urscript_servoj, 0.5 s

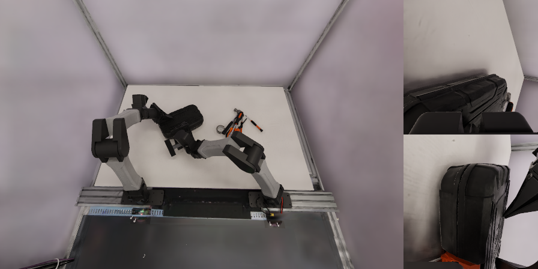R joints 61 128 76 20 28 -74, 370 117 44, 77 43 -47, 40 23 88, 74. L joints 4 107 65 -10 37 -49, 419 205 76, 53 -57 -63, 39 -50 77, 1. Camera -123 14 843, 49 1 -87, 2 -100 0
servoj([1.0623, 2.2366, 1.3317, 0.3520, 0.4835, -1.2993]) # right
rq_move(0) # right
servoj([0.0648, 1.8630, 1.1304, -0.1792, 0.6487, -0.8570]) # left
rq_move(250) # left

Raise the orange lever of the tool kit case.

servoj([1.0955, 2.1206, 1.2680, 0.2846, 0.5219, -1.2785]) # right
rq_move(1) # right
servoj([0.0651, 1.8941, 1.1112, -0.2373, 0.6284, -0.8404]) # left
rq_move(246) # left
